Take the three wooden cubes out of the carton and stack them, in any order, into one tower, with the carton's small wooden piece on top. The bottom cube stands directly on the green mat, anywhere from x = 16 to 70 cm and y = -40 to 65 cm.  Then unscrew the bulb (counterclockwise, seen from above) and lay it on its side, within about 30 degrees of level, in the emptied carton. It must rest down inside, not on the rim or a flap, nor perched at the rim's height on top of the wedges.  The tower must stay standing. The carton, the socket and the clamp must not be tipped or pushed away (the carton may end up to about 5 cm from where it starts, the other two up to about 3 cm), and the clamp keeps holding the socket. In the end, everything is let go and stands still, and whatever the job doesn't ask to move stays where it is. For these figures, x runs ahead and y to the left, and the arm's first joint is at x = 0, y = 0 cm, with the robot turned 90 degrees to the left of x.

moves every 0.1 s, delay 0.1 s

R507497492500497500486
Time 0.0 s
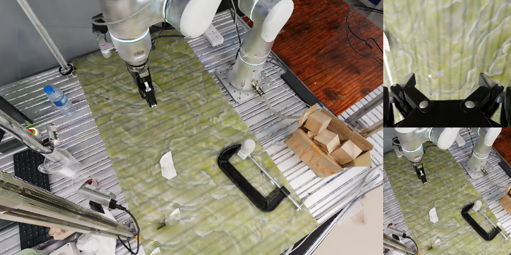C563 R461681371500600500547500412095e551529428

R515494483501494500485
R529489468502489501485
R539486458502486501500
R549485452501483501500
R552485453502483501500
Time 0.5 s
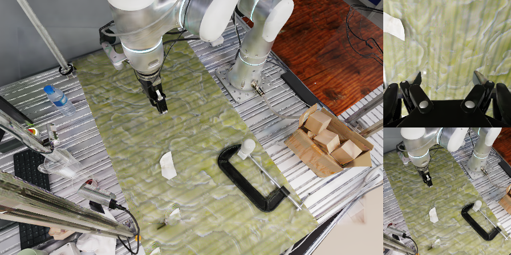C563 R472678360500600503559502419080e555529429

R555486455502483502500
R557487455502482501500
R560487459502482501500
R561488461502482501500
R563488464502482502500
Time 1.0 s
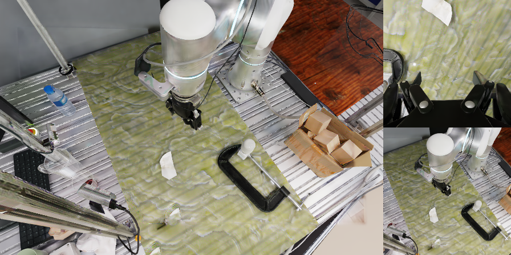C563 R498673341497600507579506438080e559528430

R564489466502482501500
R567489470502482501500
R567489473501482501500
R569490478501482501500
R570491481502482501500
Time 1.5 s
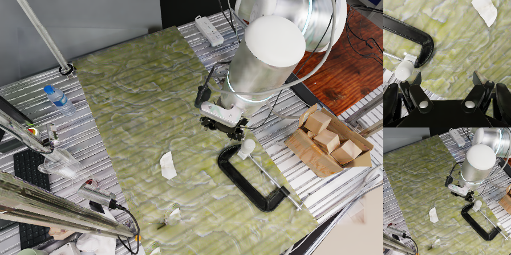C563 R528668327494599509592509463080e561528430

R571492486502482501500
R572493488502482501500
R572494495502482501500
R573495498502482501500
R573496504502483501500
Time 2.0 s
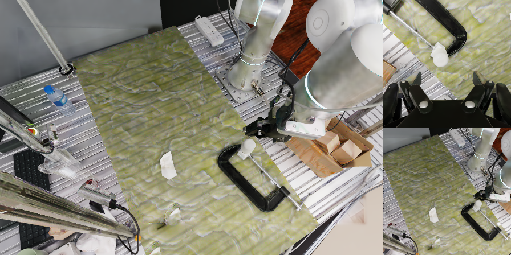C563 R560665322489599511599512491080e562528428

R573497508503482500500
R571497513503482501500
R571497516502482501500
R570498522502482500500
R568499527502482500500
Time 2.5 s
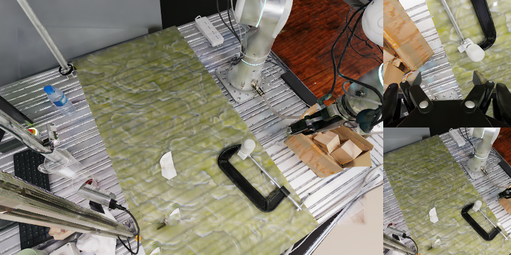C563 R592664328484598511597513519080e562528425

R564500533503482501500
R562500538503482501500
R555507539502483500500
R547514538502484500500
R527522526502490501500
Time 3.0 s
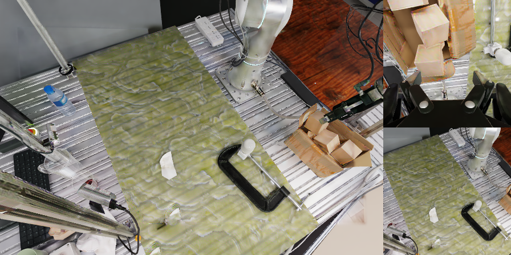C563 R620665343481598510588513545080e562528422

R513525513502495501500
R501517505
R498508504
R499502501
hold
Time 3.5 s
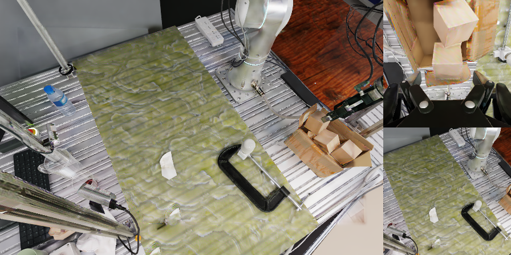C563 R626671348480597510585513551080e562528417

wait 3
R497507501
R495515503
R492524506
R490529506
R491526506
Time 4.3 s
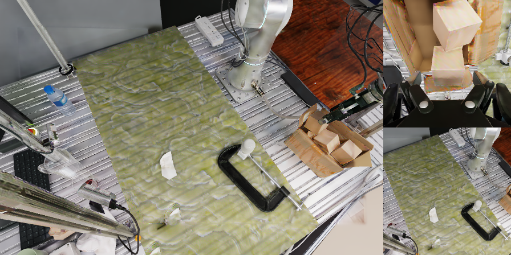C563 R625677348480598509585512551080e562529415

R493521505
R497512502
R499506501
R500502500499500501460
R500500500499500501460
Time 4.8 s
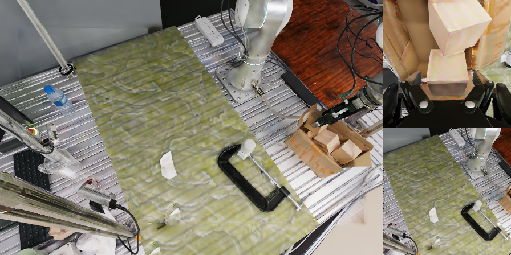C563 R623684349479597510585513551080e563530411

R500499501500500500460
R500499500500500500460
R500499500500500500460
R500499500500500500460
R500499500500500500460
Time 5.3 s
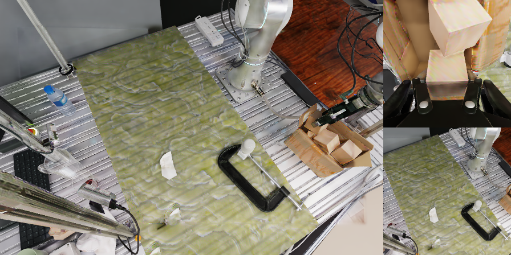C563 R623684349479597510585513551056e563530411

R500495500
R501492499
R503484498
R504478498
R504469496
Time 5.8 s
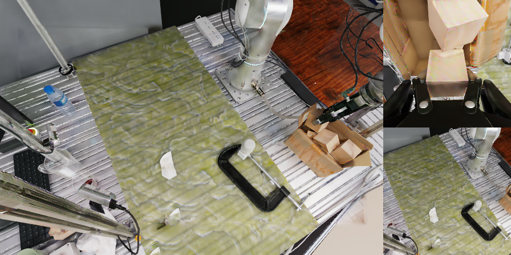C563 R622681350478597511585513551056e563529413

R504463495
R494459483500500499490
R484459473502501499490
R469474458502503499490
R460490449502503499490
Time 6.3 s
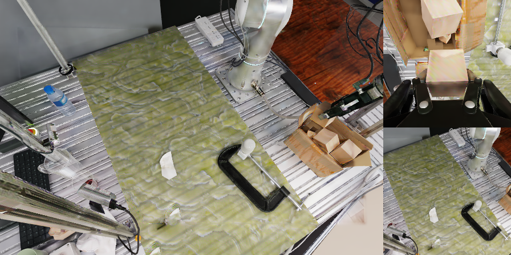C563 R618665345478597513584512553056e562528420

R450502451504503501490
R446505455505503501490
R445505458505503500490
R443504459504503500490
R440505463504503500490
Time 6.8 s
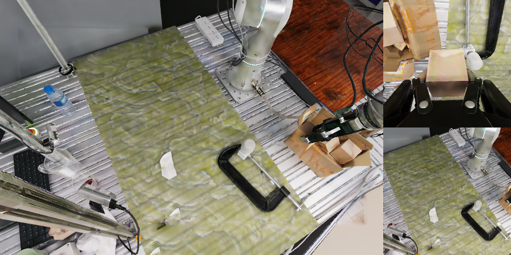C563 R594664324477595519584510553056e559531409

R439505466504503500490
R437505469504503500490
R436505471504503501490
R434505474504503501490
R434505476504502500490
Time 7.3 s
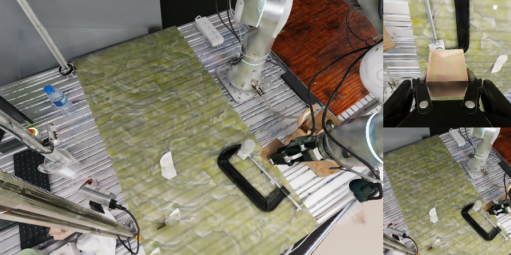C563 R565666310476593526584507553056e553535398

R434510480504502500490
R434514483504503501490
R441529489504503501490
R447541491504502501490
R460555497505502500490
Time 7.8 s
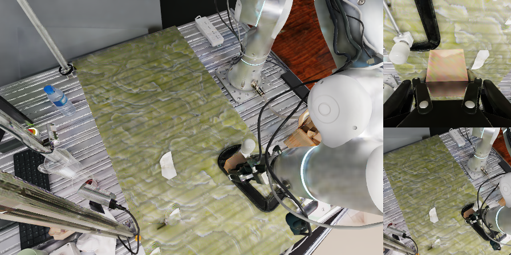C563 R535672301475591532585504553056e547541387

R471564500506502500490
R483568502506501500490
R491569502506500501490
R497560501505500501490
R500552500504500500490
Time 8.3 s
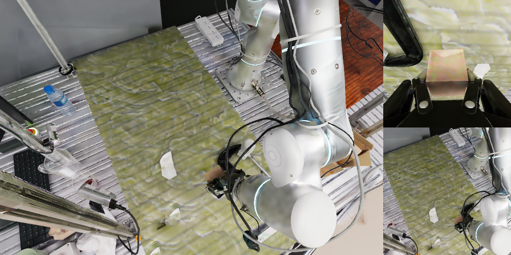C563 R525701300475589539586501551056e541553372

R498537497
R497526496
R498513497
R499505498
hold
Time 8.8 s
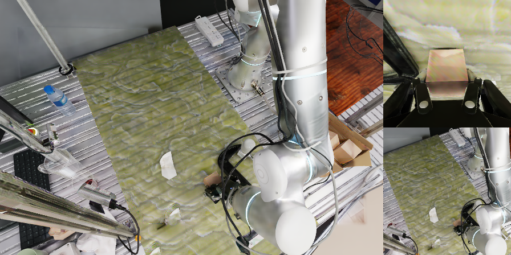C563 R524714299475588542586500551056e540561364

hold
hold
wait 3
R500503500
R501506500
R501508501
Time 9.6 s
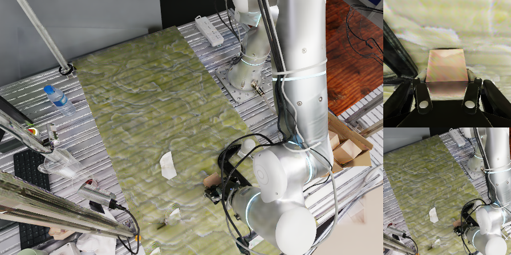C563 R524715298475588541586500551056e540562363

R501508501
R500505501
R500503501
R500501500500500500522
R500500500500500500522
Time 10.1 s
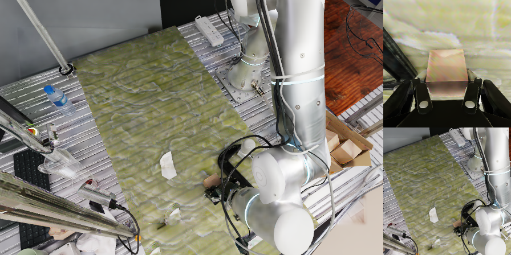C563 R524717298475588541586500551056e540563362

R500499499500500500522
R500499499500500500518
R500494497
R500490496
R502476492
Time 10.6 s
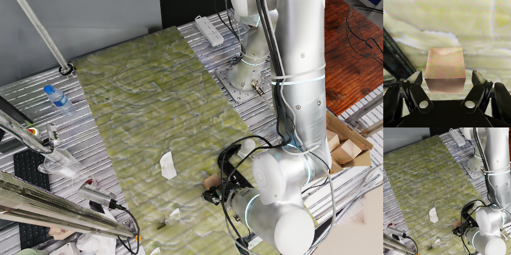C563 R524716298475587542586500551078e540562363

R504464488
R509446486498499497500
R513434488497499495500
R515427491496500494500
R516426493496499494500
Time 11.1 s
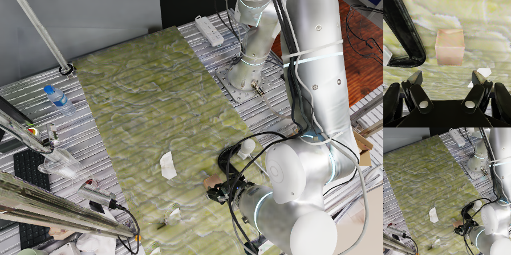C563 R527696297479588542585496552078e542556368

R528433498497499493500
R541440501497499493500
R556455504497498493500
R565467507497498493500
R571481512498498493500
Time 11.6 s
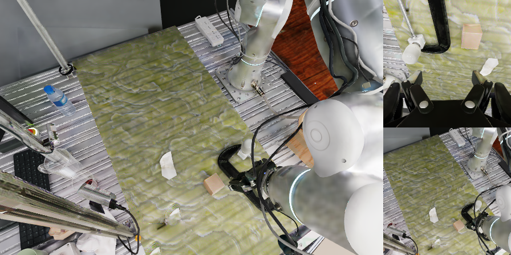C563 R545669298489591539584488553078e545546380

R570490515498497494500
R570496518498497494500
R570498520499497493500
R569498523499497493500
R567499524499497494500
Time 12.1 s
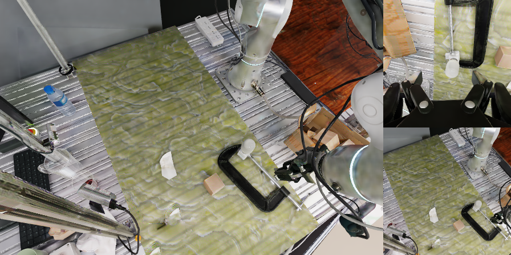C563 R578666304499593536581480555078e550541386

R567499527499497494500
R567499529499497493500
R564500533499497494500
R562502536499497494500
R556509538500497494500
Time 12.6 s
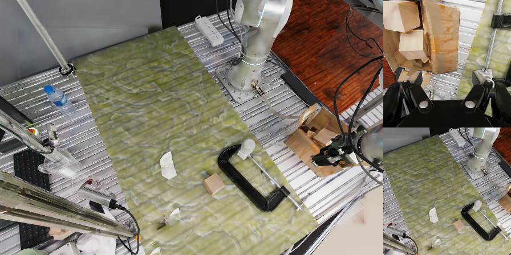C563 R610666316509594533577472557078e554537392

R549516538500497495500
R529521528500498497500
R515523519
R504515510
R500507506
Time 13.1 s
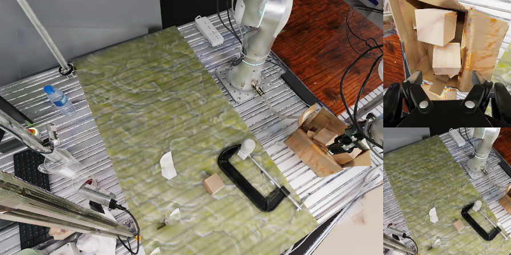C563 R628673326514594532574468559078e556536395

R499502502
hold
hold
R500506504
R501512507
R501518511
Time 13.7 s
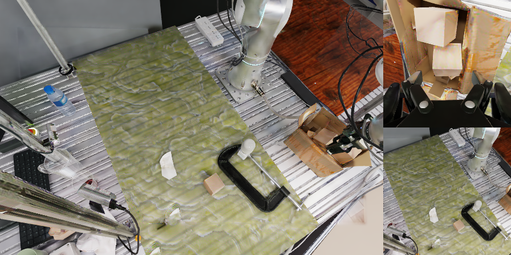C563 R628675327514594532574468559078e556536394

R501522512
R501520510
R501517508
R501510504
R500505502
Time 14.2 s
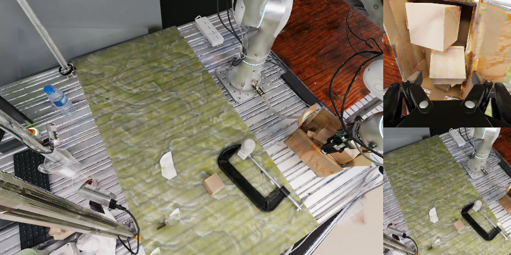C563 R629683331514593533574468559078e556537392

R500501501500499500460
R500500500500499500460
R500499500500500500460
R501499500500500500460
R501500501500500500460
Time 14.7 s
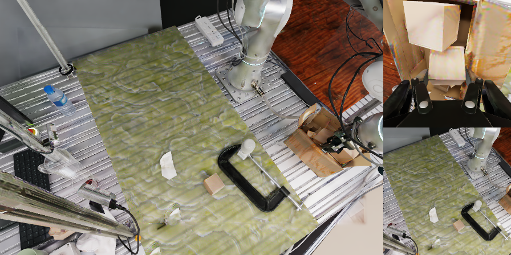C563 R629684331514593533574468560059e556537391

R501500501500500500460
R501496499500500500460
R501492498
R501484496
R501477494
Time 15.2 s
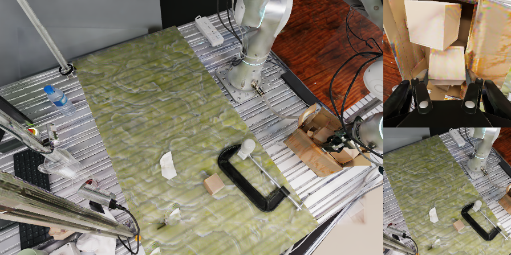C563 R629683331513593534574468560059e556537392

R501467492499500500490
R502461493499500501490
R488459485500500504490
R473459478502500506490
R457475464503501507490
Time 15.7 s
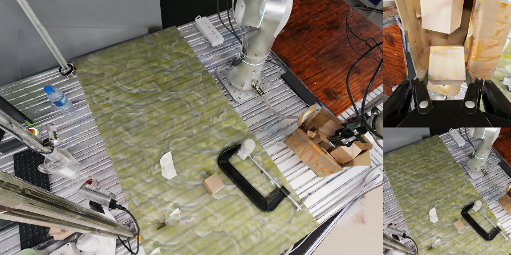C563 R624668331508593537574470560059e556536394

R449491456503502508490
R442502459504503508490
R441504463504502508490
R438503465504502508490
R439503467504502508490
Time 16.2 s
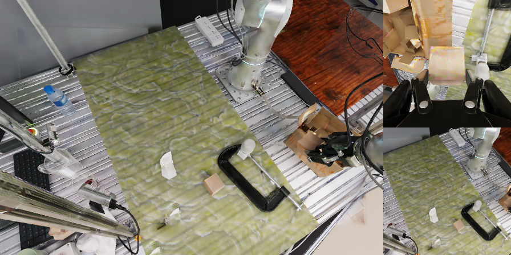C563 R597664315494590543579477558059e555541383

R437504470504502509490
R436504472504502509490
R435504476504501509490
R434504478504502509490
R434507482505502509490
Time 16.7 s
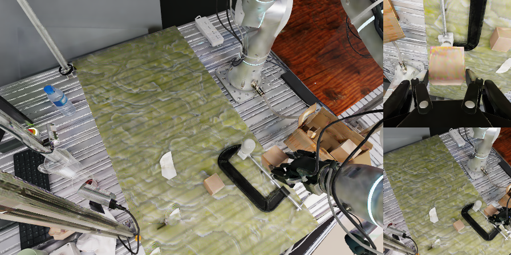C563 R566665304480584550582486556059e554550371

R433509484505502509490
R436519488505502509490
R438528491504501509490
R450543496505501509490
R460553499506501510490
